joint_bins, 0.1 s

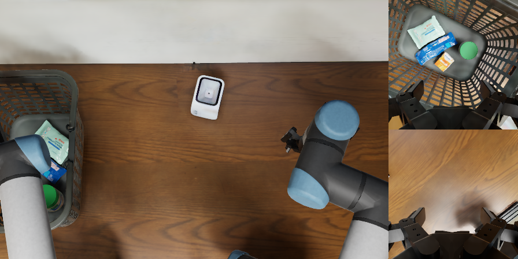R joints -205 -117 115 -88 -91 17, 328 -260 349, 0 -2 -100, -67 -74 2, 85. L joints -163 -104 109 -95 -90 80, 331 491 338, 0 0 -100, -89 -45 0, 85. Camera 44 9 1412, 32 0 -95, -1 -100 0

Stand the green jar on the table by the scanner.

128 128 128 128 128 128 255 128 128 134 123 126 139 255
